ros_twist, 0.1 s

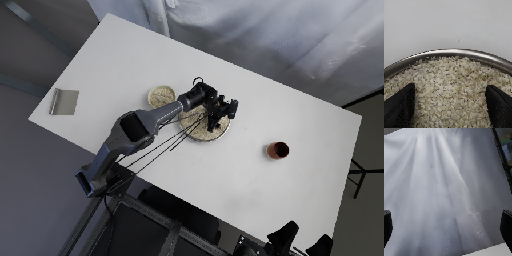R 172 -309 321, 93 -4 35, 8 -94 -32, 100. L 436 -11 42, 3 -41 -91, -99 -11 2, 61. Camera 168 -2 786, 24 12 -96, 44 -90 0

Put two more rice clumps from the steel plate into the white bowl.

right_twist: {linear: {x: 0.000, y: 0.000, z: 0.000}, angular: {x: 0.00, y: 0.00, z: 0.00}}
right_gripper: {position: 0.100}
left_twist: {linear: {x: 0.000, y: 0.000, z: 0.000}, angular: {x: 0.02, y: -0.01, z: -0.03}}
left_gripper: {position: 0.050}
